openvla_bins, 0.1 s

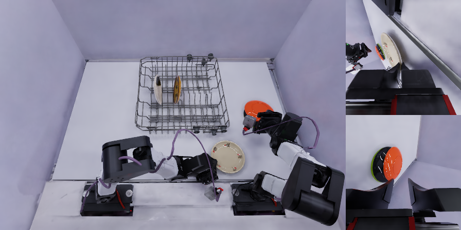R 431 4 880, -11 -49 87, 7 -87 -48, 46. L 185 212 844, 78 20 60, -58 61 55, 5. Camera 858, 1 -50 -86

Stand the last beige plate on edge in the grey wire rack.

127 135 134 120 127 129 140 122 125 120 127 128 128 0
